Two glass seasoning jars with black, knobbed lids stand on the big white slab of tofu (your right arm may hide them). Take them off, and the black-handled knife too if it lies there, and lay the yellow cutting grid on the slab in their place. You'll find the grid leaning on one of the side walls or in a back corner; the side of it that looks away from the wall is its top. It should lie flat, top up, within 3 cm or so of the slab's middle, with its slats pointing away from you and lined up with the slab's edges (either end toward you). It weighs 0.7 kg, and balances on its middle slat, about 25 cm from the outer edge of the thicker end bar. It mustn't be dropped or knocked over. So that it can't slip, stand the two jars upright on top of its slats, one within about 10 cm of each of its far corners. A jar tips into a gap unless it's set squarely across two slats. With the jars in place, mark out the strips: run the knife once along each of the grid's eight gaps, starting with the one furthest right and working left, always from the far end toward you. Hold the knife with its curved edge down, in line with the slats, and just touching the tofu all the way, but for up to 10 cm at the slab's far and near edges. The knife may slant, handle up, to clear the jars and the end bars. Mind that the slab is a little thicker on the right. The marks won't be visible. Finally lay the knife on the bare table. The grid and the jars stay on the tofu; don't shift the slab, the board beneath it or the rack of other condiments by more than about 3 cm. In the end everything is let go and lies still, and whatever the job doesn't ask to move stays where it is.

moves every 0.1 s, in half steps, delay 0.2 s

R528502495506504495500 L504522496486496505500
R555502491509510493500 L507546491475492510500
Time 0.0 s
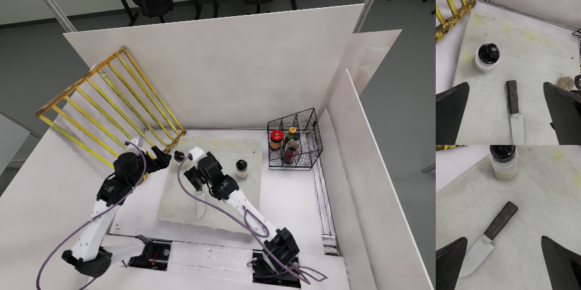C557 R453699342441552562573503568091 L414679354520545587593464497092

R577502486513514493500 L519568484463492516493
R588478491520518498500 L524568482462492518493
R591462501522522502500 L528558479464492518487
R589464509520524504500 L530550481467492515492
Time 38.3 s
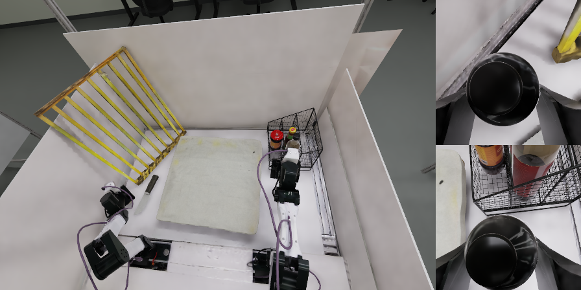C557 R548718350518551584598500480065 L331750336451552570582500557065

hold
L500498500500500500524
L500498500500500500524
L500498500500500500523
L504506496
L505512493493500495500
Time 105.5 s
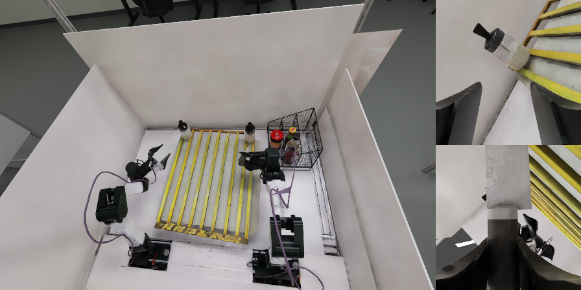C557 R501712367447550569481572433031 L396722390575494566546576454060

L446516527506484501500
L458518520504488500500
L465520515502492500500
L467524515500492498500
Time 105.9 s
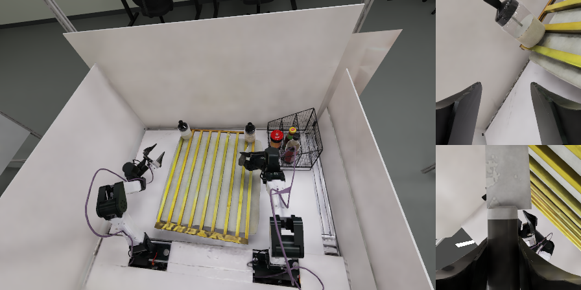C557 R501712367447550569481572433031 L387725394569493572550577460060

L469528513496492498500
L475526510496494498500
L479522508496496498500
L479524508496496498500
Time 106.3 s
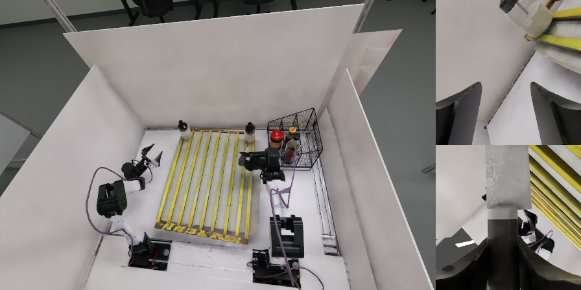C557 R501712367447550569481572433031 L383727396566493575551577462060

L479526508494496497500
L481526508494496497500
L484522506496496496500
L490520503496498496500
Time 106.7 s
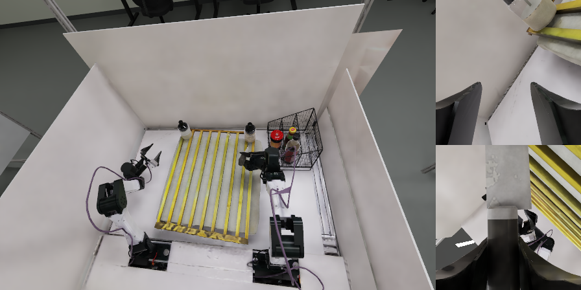C557 R501712367447550569481572433031 L380729397565493576552577463060

L492518503
L494514501
L494512501
L496512500
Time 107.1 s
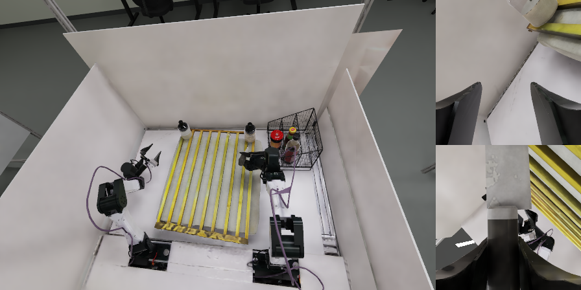C557 R501712367447550569481572433031 L379730398564494576552576462060

L496512500
L498508500
hold
hold
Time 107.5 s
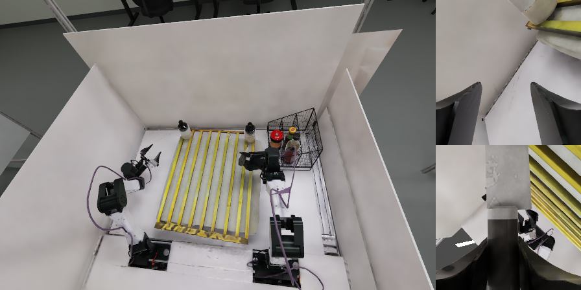C557 R501712367447550569481572433031 L379731398564494577554575461060

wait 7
R504518520501500494490
R510534537505502489490
R511562533499504490490
R513590527493506493490
